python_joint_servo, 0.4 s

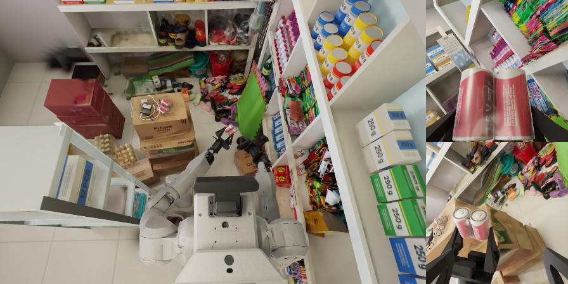R joints 14 -8 0 121 -68 -37 -30, 530 -187 167, 85 26 -46, -16 -71 -69, 85. L joints 19 18 -51 -73 -19 -27 -24, 622 -87 112, 71 -63 31, -35 -70 -62, 67. Camera 16 44 1358, 39 -2 -92, -3 -100 1
right.servo_j([0.243, -0.145, 0.007, 2.118, -1.188, -0.645, -0.526])
right.gripper.move(0.085)
left.servo_j([0.325, 0.314, -0.895, -1.270, -0.340, -0.468, -0.420])
left.gripper.move(0.067)

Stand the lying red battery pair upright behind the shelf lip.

right.servo_j([0.203, -0.160, 0.019, 2.080, -1.231, -0.634, -0.498])
right.gripper.move(0.087)
left.servo_j([0.345, 0.314, -0.919, -1.258, -0.413, -0.508, -0.455])
left.gripper.move(0.052)
